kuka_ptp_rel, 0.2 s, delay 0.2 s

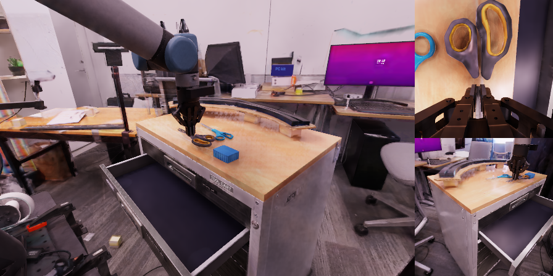R joints -185 -74 104 -120 -90 84, 564 81 38, -1 0 -100, -100 -2 1, 6. Camera 188 -482 294, 58 72 -39, 77 -64 -3

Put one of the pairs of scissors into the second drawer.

PTP_REL {A1 -2.04, A2 -7.16, A3 8.18, A4 -1.02, A5 0.00, A6 -2.03}
GRIP(0.1)
